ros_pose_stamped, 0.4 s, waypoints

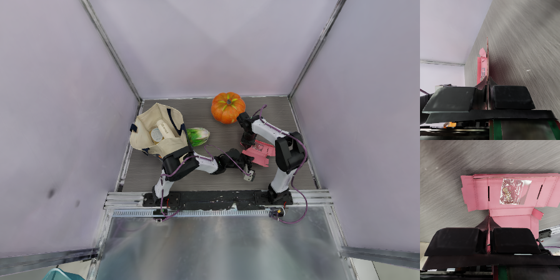R 294 -192 56, 15 -17 -97, -41 -91 10, 1. L 202 -208 71, 10 -94 -34, -53 24 -82, 2. Camera -170 16 951, 50 2 -87, -1 -100 -3
right_pose: {position: {x: 0.2936, y: -0.1917, z: 0.0556}, orientation: {x: 0.972, y: -0.205, z: 0.093, w: 0.069}}
right_gripper: {position: 0.0012}
left_pose: {position: {x: 0.2020, y: -0.2079, z: 0.0712}, orientation: {x: 0.253, y: -0.777, z: 0.564, w: 0.118}}
left_gripper: {position: 0.0015}

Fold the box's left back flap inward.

right_pose: {position: {x: 0.2955, y: -0.1866, z: 0.0554}, orientation: {x: 0.976, y: -0.190, z: 0.089, w: 0.056}}
right_gripper: {position: 0.0162}
left_pose: {position: {x: 0.2017, y: -0.2048, z: 0.0645}, orientation: {x: 0.263, y: -0.780, z: 0.554, w: 0.120}}
left_gripper: {position: 0.0000}
